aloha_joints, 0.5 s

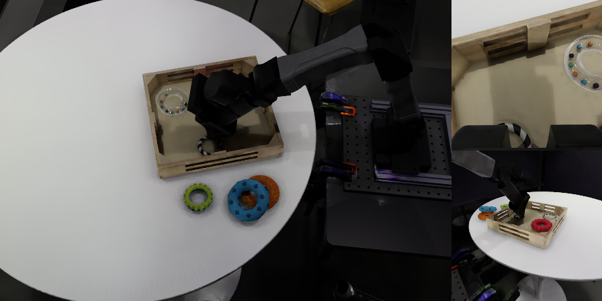R joints 10 115 87 -23 7 9, 492 75 15, 64 0 -77, -1 -100 0, 8. Camera 402 740 1071, 4 -51 -86, -100 -9 0
[0.178, 2.009, 1.526, -0.400, 0.115, 0.150, 0.10]

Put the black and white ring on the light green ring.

[0.209, 1.870, 1.557, -0.469, 0.112, 0.141, 0.03]
